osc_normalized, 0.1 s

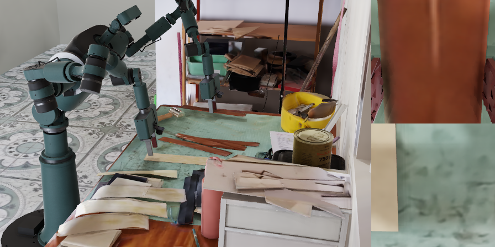R 343 -250 66, 17 2 -99, 9 -100 0, 62. L 456 278 36, 13 -2 -99, -11 -99 0, 36. Camera 905 -1932 891, -23 89 -38, 97 25 0

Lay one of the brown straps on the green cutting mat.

[0.000, 0.000, 0.000, 0.000, 0.000, 0.000, -0.41, -0.165, 0.002, -0.002, -0.001, 0.004, 0.010, 0.53]
